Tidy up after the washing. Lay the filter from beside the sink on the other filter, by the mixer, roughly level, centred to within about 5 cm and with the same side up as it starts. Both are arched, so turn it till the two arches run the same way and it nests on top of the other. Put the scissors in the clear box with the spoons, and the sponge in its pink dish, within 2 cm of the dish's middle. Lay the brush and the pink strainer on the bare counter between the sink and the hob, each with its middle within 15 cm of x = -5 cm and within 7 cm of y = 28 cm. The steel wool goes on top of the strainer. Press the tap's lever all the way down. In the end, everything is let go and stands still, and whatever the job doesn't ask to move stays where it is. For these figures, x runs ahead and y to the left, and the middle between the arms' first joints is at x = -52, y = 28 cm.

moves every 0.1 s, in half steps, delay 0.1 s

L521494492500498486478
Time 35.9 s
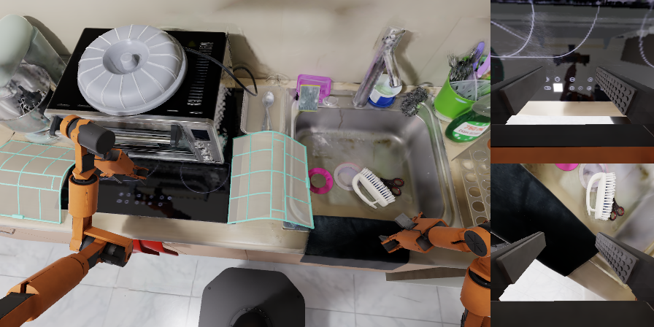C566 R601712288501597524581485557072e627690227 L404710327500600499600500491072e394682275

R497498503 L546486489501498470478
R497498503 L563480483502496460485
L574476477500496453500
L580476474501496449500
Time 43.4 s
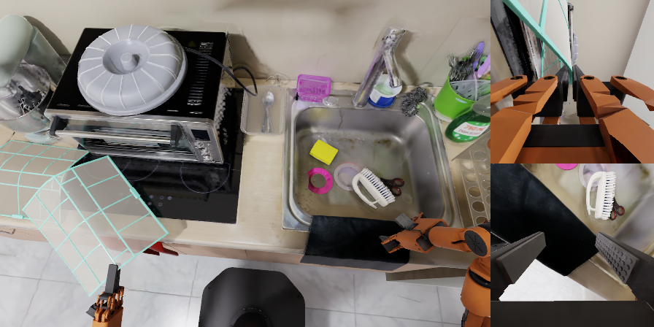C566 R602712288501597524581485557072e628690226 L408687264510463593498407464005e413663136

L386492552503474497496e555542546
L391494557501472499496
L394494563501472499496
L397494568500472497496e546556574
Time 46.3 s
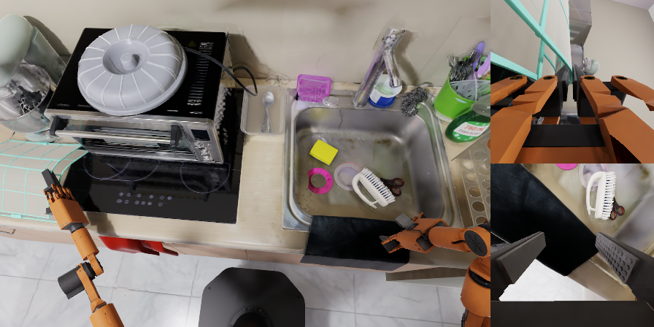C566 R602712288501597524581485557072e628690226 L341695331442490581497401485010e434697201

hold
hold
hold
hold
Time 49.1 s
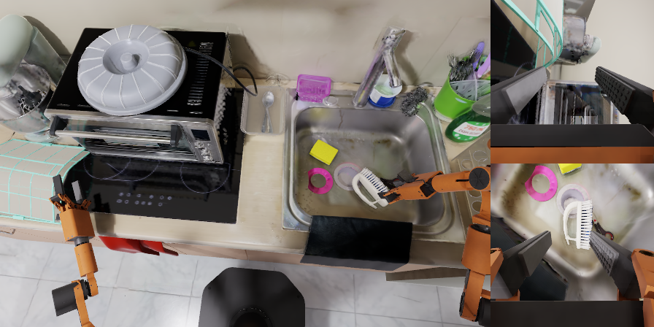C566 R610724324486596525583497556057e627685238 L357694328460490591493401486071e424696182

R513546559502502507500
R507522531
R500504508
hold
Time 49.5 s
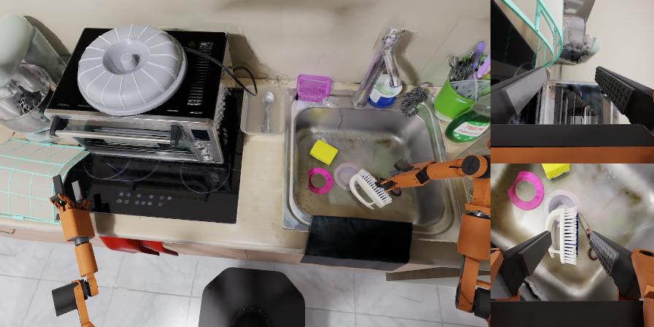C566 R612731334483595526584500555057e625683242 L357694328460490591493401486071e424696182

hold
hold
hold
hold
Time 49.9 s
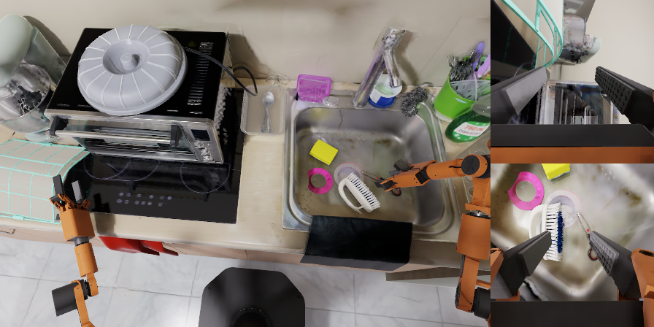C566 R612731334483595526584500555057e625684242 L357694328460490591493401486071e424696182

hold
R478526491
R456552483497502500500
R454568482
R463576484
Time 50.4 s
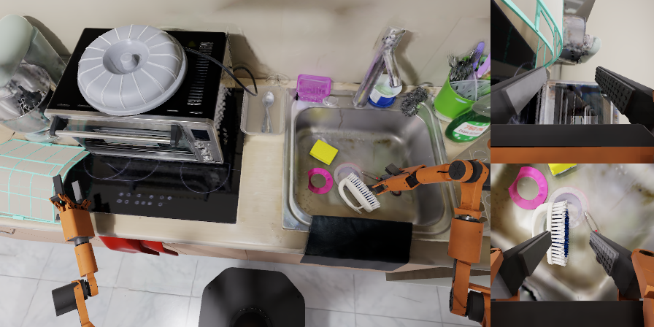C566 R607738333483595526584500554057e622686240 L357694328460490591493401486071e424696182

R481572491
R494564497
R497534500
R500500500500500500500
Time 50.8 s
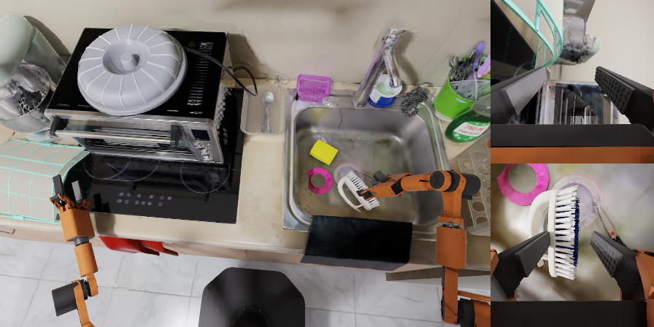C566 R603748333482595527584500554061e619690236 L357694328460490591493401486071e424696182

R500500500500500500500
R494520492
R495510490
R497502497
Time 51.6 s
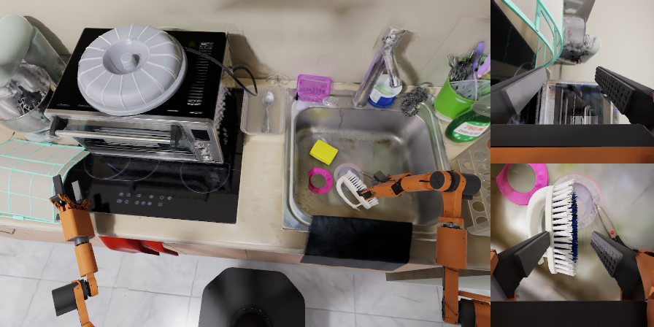C566 R603748332483595527584500554061e619690236 L357694328460490591493401486071e424696182

R494488497
R489474498
R477486498500498500500
R467500497
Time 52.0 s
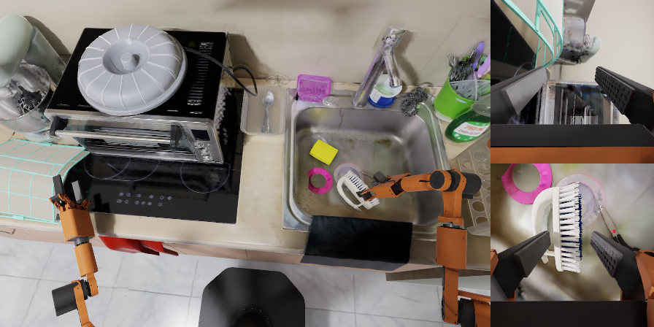C566 R601746331483595525584501554061e619690236 L357694328460490591493401486071e424696182

R479514499
R494526500
R500528500
R499528499
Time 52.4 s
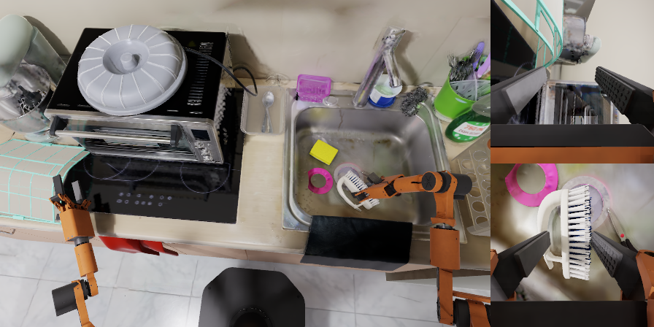C566 R598750331483595526584500555061e617691236 L357694328460490591493401486071e424696182

R500516500
hold
hold
hold
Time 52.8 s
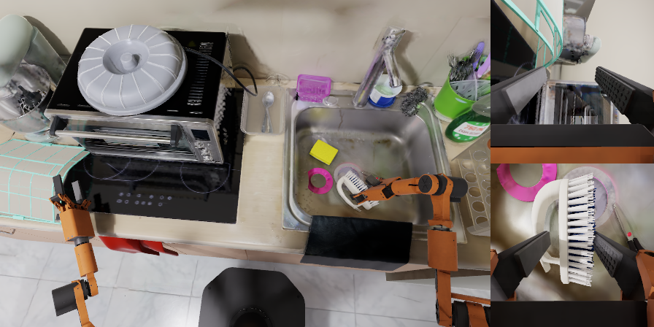C566 R598753330483595525584501554061e616691235 L357694328460490591493401486071e424696182

R499500501501498499467
R499500501501498499467
R500500500500500500478
R500500500500500500487
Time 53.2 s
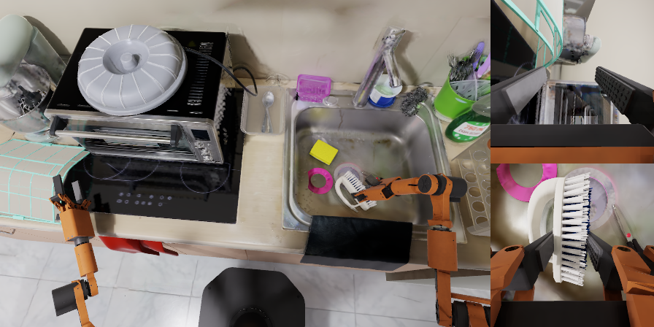C566 R598753331483595526583500555041e616691235 L357694328460490591493401486071e424696182

R500500500500500500487
R500500500500500500487
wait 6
R497468500
R497434500
R492408500
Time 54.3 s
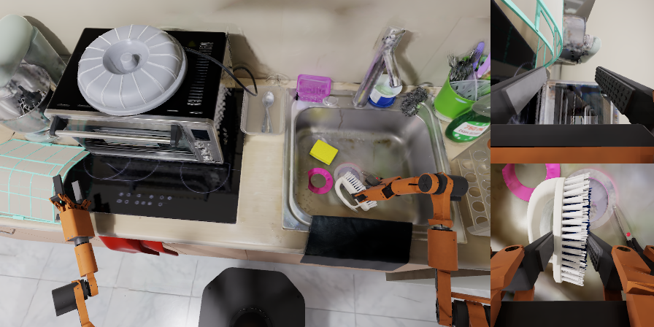C566 R597749330483595525583500555041e617691236 L357694328460490591493401486071e424696182

R486392498500502500490
R467394491500506500490
R449400485501510499490
R434406482501512499490
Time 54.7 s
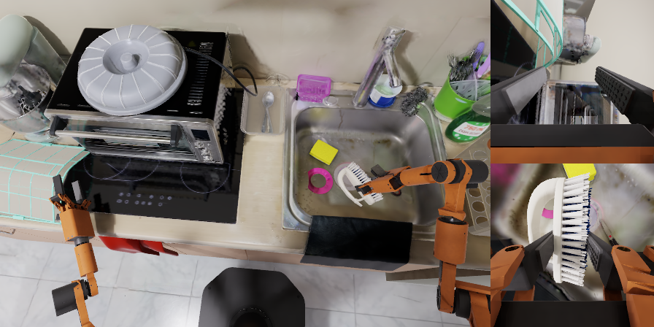C566 R592727329484595526586500552041e616687243 L357694328460490591493401486071e424696182

R426414480500512500490
R416428476500512500490
R407436476500514500490
R399450473500514500490
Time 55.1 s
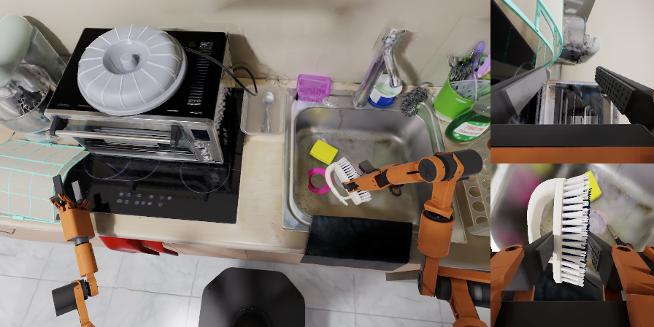C566 R575709324487595527591500542041e605685252 L357694328460490591493401486071e424696182

R393462473501512501490
R389478475501512501490
R387488474501512499490
R383498472500510500490
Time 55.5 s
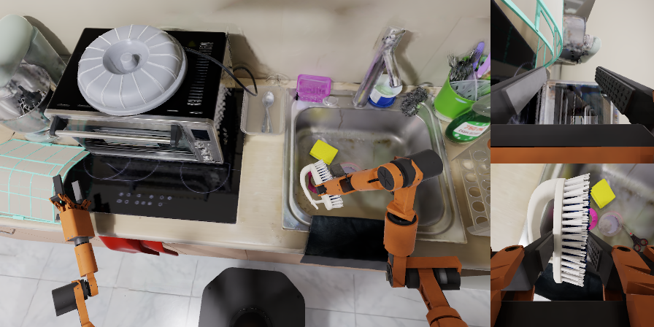C566 R552703318490595529595500532041e587684257 L357694328460490591493401486071e424696182

R385504474500510500490
R385504474500510500490
R385506474500510500490
R390510474500510500490
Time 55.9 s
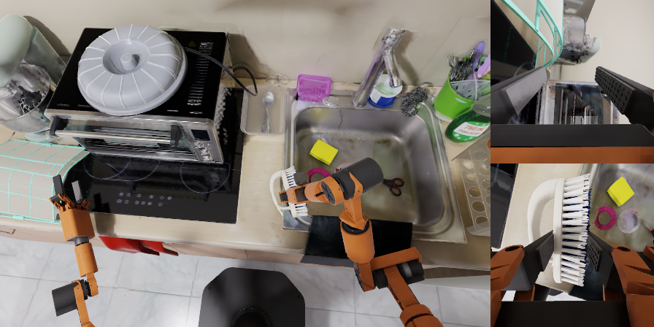C566 R528703313493595530597500523041e568683255 L357694328460490591493401486071e424696182

R396514473500508500490
R427528481e473498491
R453542486e501508493
R481542493
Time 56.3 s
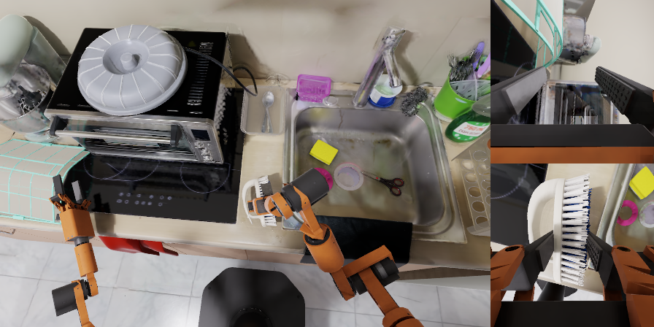C566 R509708308495595530598500518041e557683252 L357694328460490591493401486071e424696182

R496532499
R500518500
R500504500e509498508
Re507496510
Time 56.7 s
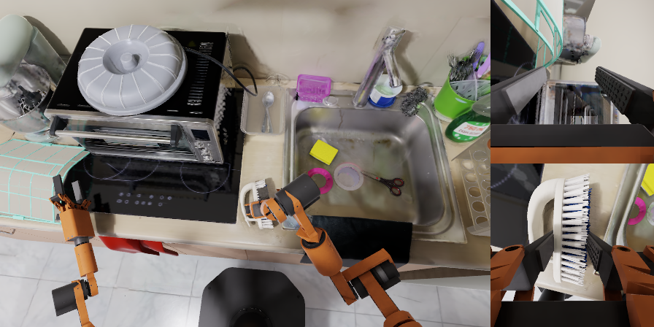C566 R507714307495595529598500518041e558685250 L357694328460490591493401486071e424696182

hold
R500500500500502500514
R500500500500502500514
R500500500500500500511
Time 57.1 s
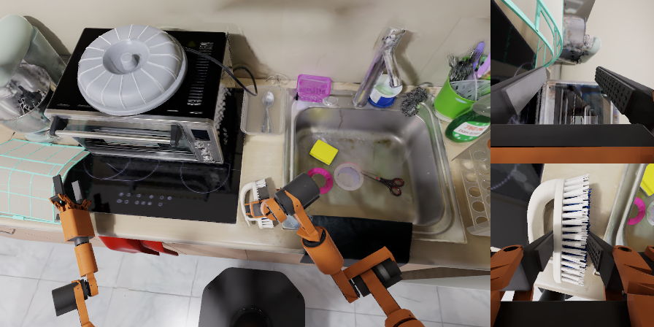C566 R507714307495595530598500518046e559685251 L357694328460490591493401486071e424696182

Re509498508
Re507498507
hold
hold
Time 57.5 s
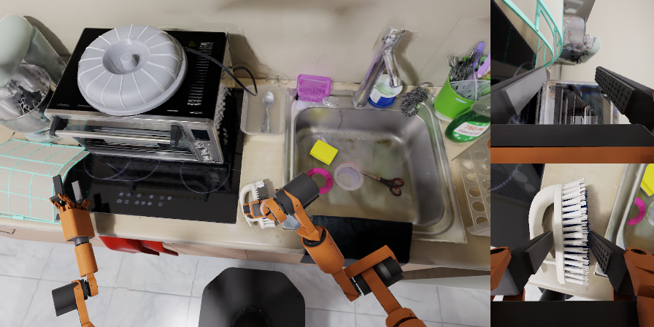C566 R507713308495595530598500518052e560684252 L357694328460490591493401486071e424696182

hold
hold
R503466500
R507434501
R544442514500492500500
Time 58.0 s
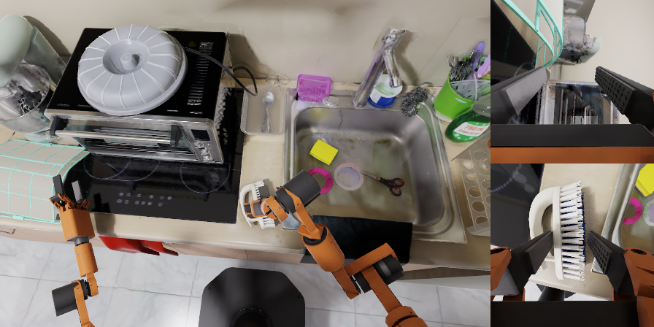C566 R508709307496595529598499518052e561683254 L357694328460490591493401486071e424696182

R581458527501484499500e573486544
R603482534501482501500e601498532
R611500536501480501500
R613506535500480500500
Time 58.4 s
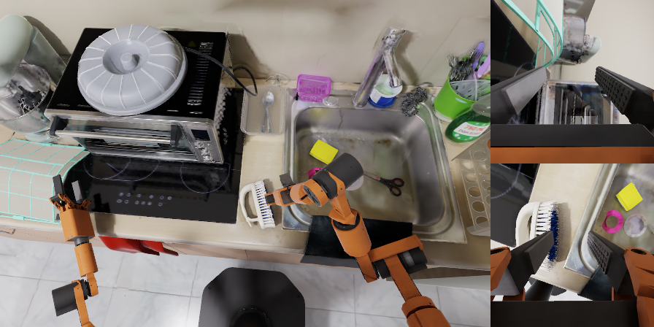C566 R525702313491595529595500530052e574680261 L357694328460490591493401486071e424696182

R613506535500480500500
R614506536501482501500
R613506535501482501500
R614506533500480500500
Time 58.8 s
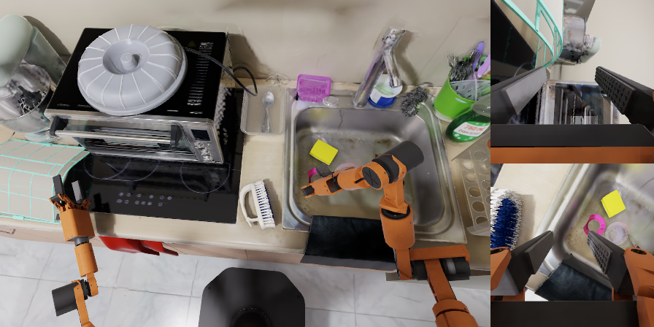C566 R549703321486595528589500546052e596680260 L357694328460490591493401486071e424696182

R613506535500480500500
R613506535501482501500
R611504533501482501500
R614504533500480500500e563480488
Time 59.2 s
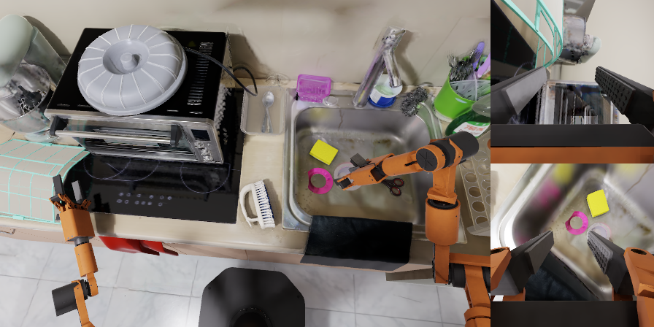C566 R573705328481595526580500560052e615678257 L357694328460490591493401486071e424696182

R611504533500480500500e556476493
R609508534500482500500
R611512533500480500500
R608532531500480503500
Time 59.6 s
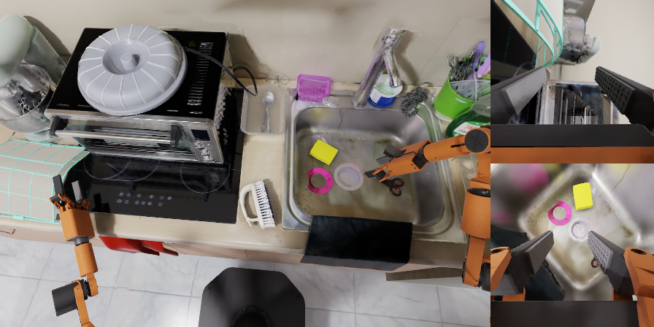C566 R597706336477595523569500572052e627672256 L357694328460490591493401486071e424696182

R600548528501480501500
R584574522500480500500
R567590516499480501500
R547598511500482500500
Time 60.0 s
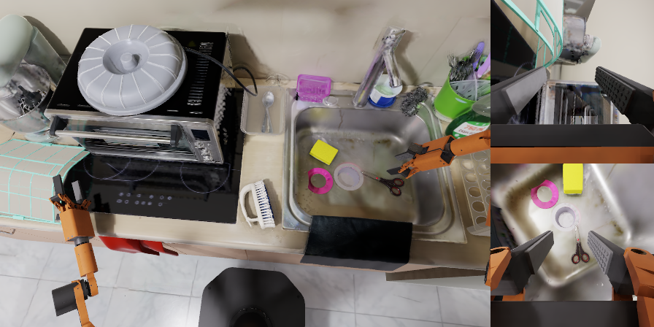C566 R617719342472594519555500583052e635668254 L357694328460490591493401486071e424696182

R534608505499486501500
R524594504499488501500
R516578501500490500500e479508508
R506540500e485506505
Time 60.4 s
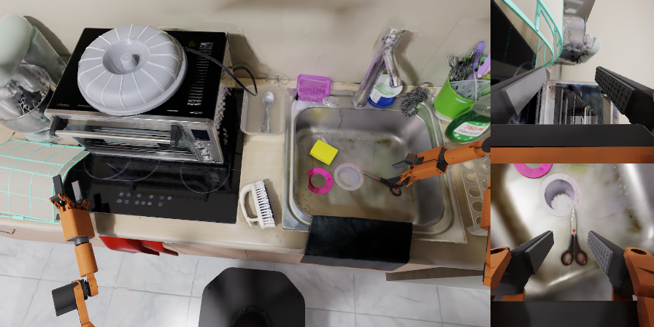C566 R624740343470594516545500589052e634669254 L357694328460490591493401486071e424696182

R501506501
hold
hold
hold
R504522504497502497489
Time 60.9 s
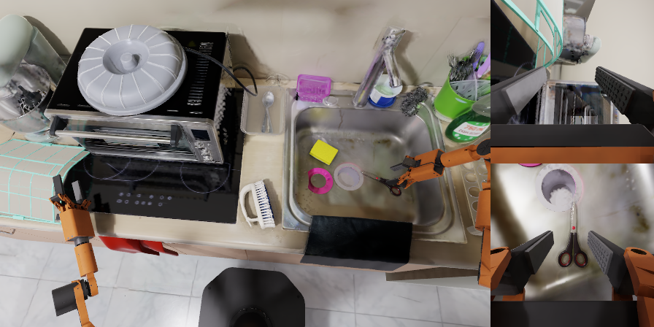C566 R625743343470594515544500590052e632670255 L357694328460490591493401486071e424696182

R510542507496504493489
R510550507496502493492
R510554507496502493500
R505542510
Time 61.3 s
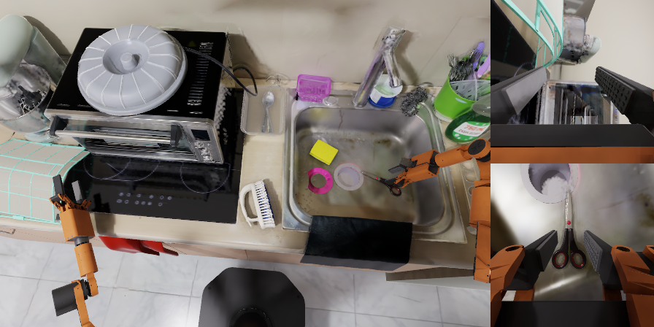C566 R627749344473595514546500589040e630669258 L357694328460490591493401486071e424696182

R500500500500500500500
R500500500500500500500
R510504507
R504500504
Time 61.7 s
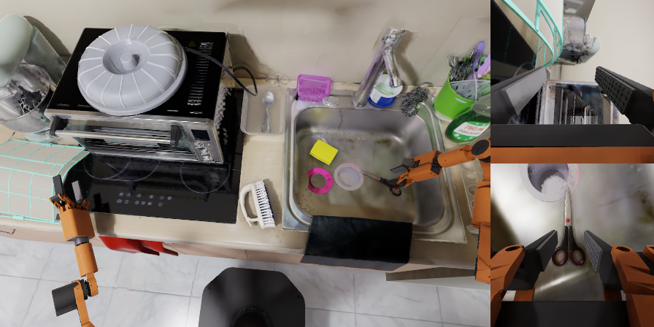C566 R629749344474595514547499588040e631669257 L357694328460490591493401486071e424696182

hold
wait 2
R499502499498502493500
R496502499497504489500
R493504499495504485500
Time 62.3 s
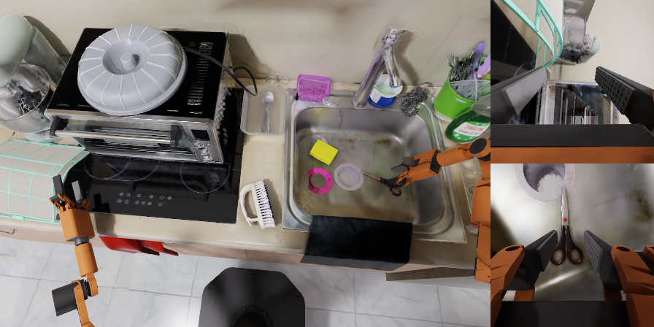C566 R629749345478596515548498588040e630669257 L357694328460490591493401486071e424696182

R494506497494506480500
R494506497494504483500
R494504497495504485500
R496500499498502493500
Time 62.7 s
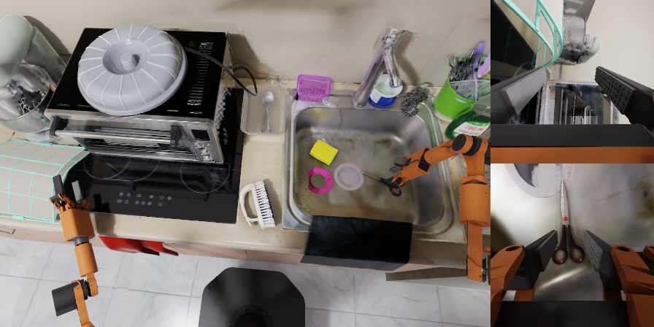C566 R628750345491599511551495586040e627670258 L357694328460490591493401486071e424696182

hold
hold
hold
hold
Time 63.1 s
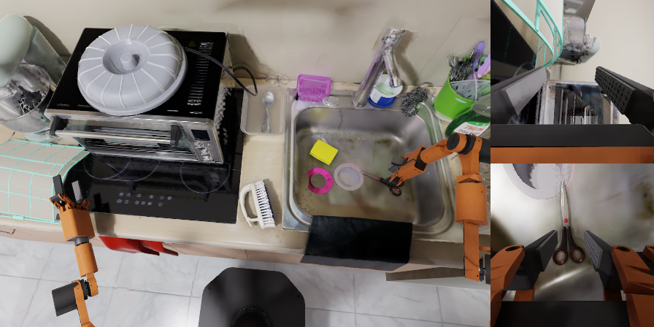C566 R627749345492599511551494586040e626670259 L357694328460490591493401486071e424696182

R500522497
R500544494499502499500
R501544496
R499536499
R499520499
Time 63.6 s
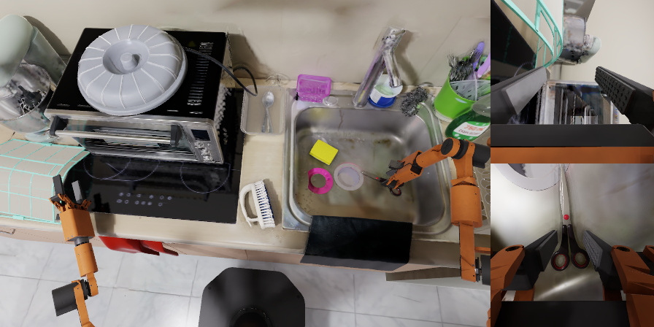C566 R627757344493599510552495585040e625672259 L357694328460490591493401486071e424696182

R500506500
hold
hold
hold
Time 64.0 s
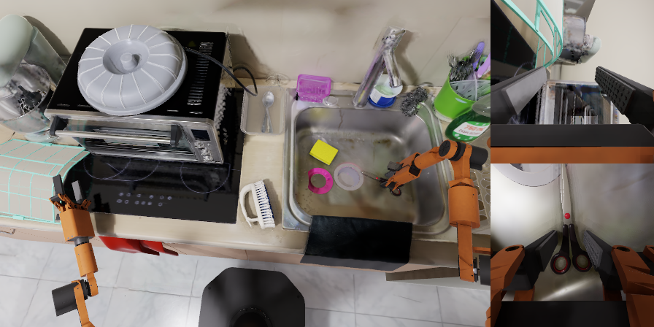C566 R627759344493599510552495585041e624672259 L357694328460490591493401486071e424696182

R500504500
hold
R500500500
hold
R500498500
R501498499
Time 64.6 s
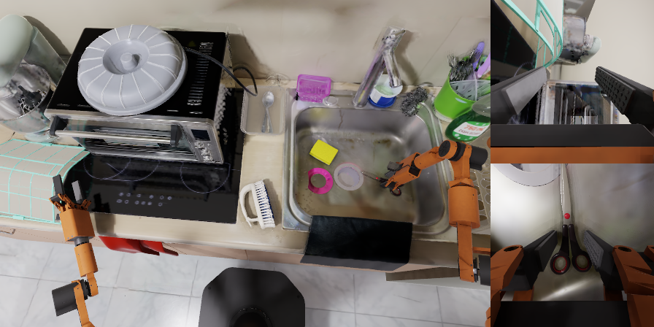C566 R627759344493599510552495586041e624672259 L357694328460490591493401486071e424696182

hold
R500500500500500500469
R500500500500500500469
R499500501500500500479
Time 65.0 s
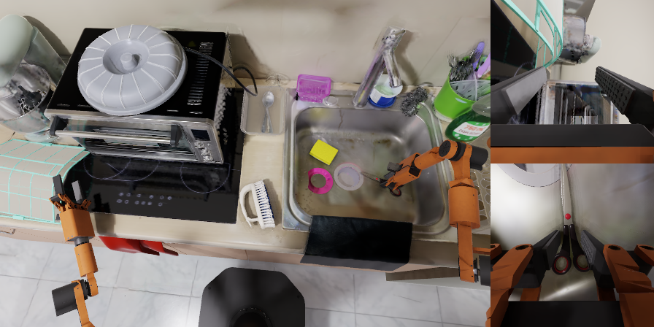C566 R627758343492599509552496585032e624672258 L357694328460490591493401486071e424696182

R500500503500500500479
R503500503501500499479
hold
hold
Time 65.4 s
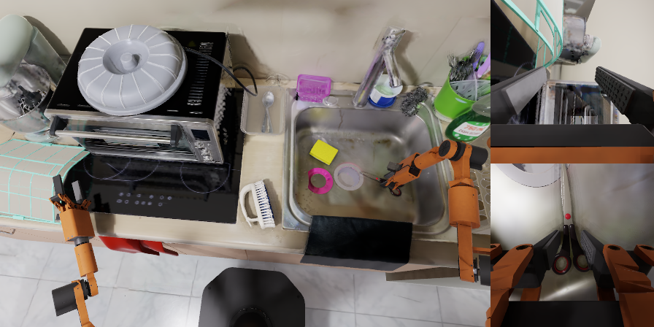C566 R627758343493599509552496585032e624672258 L357694328460490591493401486071e424696182

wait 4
R500498503
hold
hold
R501498501
hold
hold
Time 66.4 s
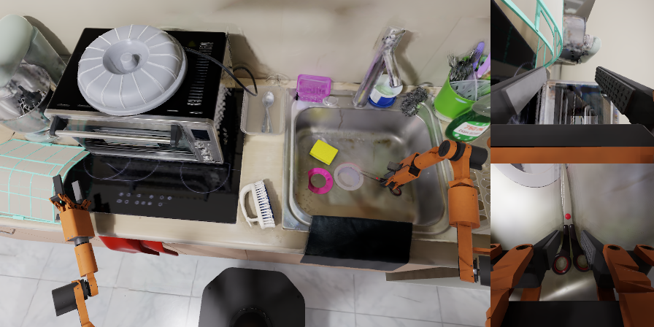C566 R627758343493599510552495585032e624672258 L357694328460490591493401486071e424696182

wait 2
R497476500
R494452503
R494444503
R493444504
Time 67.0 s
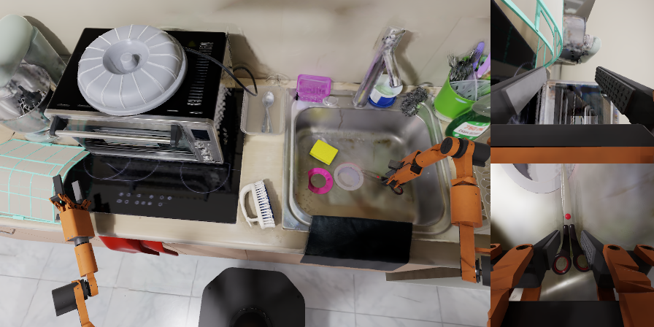C566 R626753343494599509551495586032e625672258 L357694328460490591493401486071e424696182

R496470502
R500492500
hold
hold
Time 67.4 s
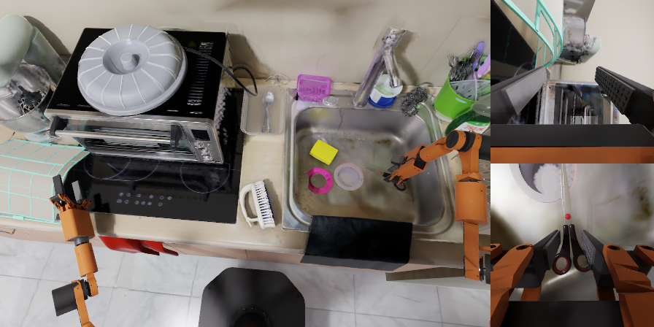C566 R625746344494599510551495586032e626670259 L357694328460490591493401486071e424696182

hold
R483472506501502501490
R465444511503506503490
R445424517504508504490
R434412520504510504490
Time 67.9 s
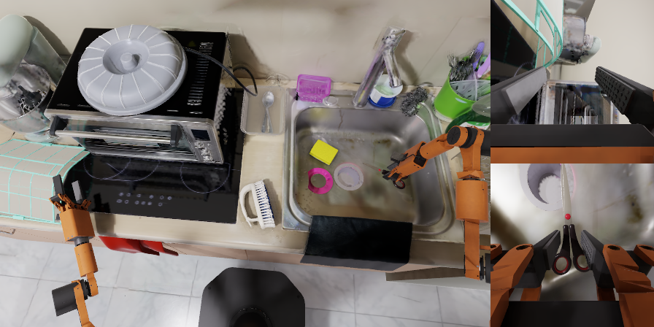C566 R621739345493599511555495583032e626670260 L357694328460490591493401486071e424696182

R424416525506512505490
R414424527509514505490
R405434528510518507490e444506521
R399442528510520510490e434508520
